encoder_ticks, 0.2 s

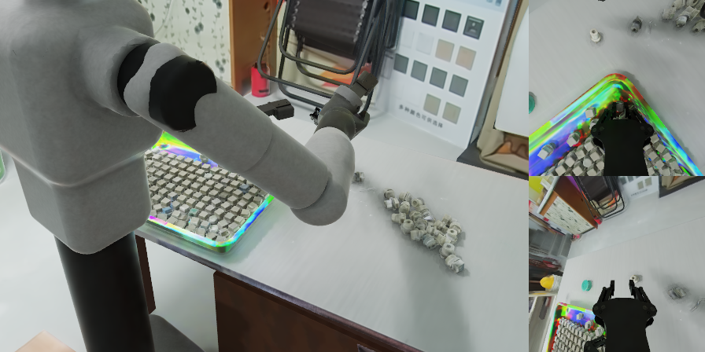R joints 43 19 -49 -64 80 33 -12, 624 -31 122, 60 53 -60, 22 -83 -51, 34. L joints -37 23 67 -90 -83 45 47, 457 6 43, 46 -22 -86, -44 -90 -1, 17. Camera -366 -699 777, 62 55 -56, 66 -75 0
2537,2259,1495,1324,2960,2428,1909,34,1621,2314,2807,1027,1109,2554,2585,17

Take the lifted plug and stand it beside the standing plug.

2507,2281,1521,1301,2992,2421,1932,34,1623,2315,2808,1029,1112,2553,2580,8
